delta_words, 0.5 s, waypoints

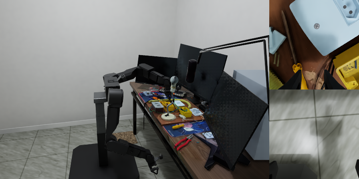R 170 1213 1373, 37 92 8, 19 1 -98, 99. L 329 726 1752, 19 98 -7, -33 0 -94, 29. Base. Camera 815, 0 34 94, 100 0 0

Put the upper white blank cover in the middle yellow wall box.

R right 0 L right 41 down 38 away 56 cw 1 open 1 B500500500
